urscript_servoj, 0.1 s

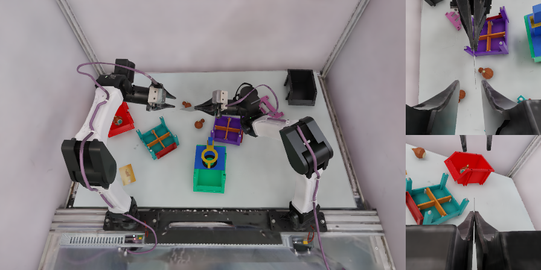R joints 29 111 64 51 -57 -20, 376 57 219, 6 100 3, 91 -7 40, 1. L joints -3 98 93 -64 65 96, 363 145 271, 10 -92 -38, -89 9 -45, 25. Camera -174 13 968, 50 3 -87, 1 -100 -3
servoj([0.5077, 1.9414, 1.1219, 0.8855, -0.9978, -0.3525]) # right
rq_move(253) # right
servoj([-0.0545, 1.7108, 1.6164, -1.1120, 1.1368, 1.6748]) # left
rq_move(180) # left

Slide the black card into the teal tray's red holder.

servoj([0.5165, 1.9043, 1.1010, 1.0105, -0.9881, -0.3023]) # right
rq_move(255) # right
servoj([-0.0525, 1.7418, 1.6181, -1.1112, 1.1776, 1.7113]) # left
rq_move(178) # left
